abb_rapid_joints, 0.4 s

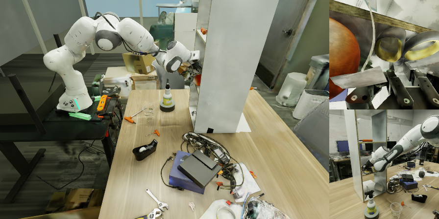R joints -18 50 30 -92 -32 182 3, 842 150 337, 70 29 -66, -37 93 2, 21. Camera 579 -1000 872, -1 80 -59, 100 1 0
MoveAbsJ [-18.4,49.7,29.8,-91.5,-31.6,182.1,2.7], vmax, fine, tool0;
g_MoveTo 21.2;

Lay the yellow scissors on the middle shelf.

MoveAbsJ [-16.1,51.3,27.2,-89.9,-31.9,184.0,2.9], vmax, fine, tool0;
g_MoveTo 0.3;
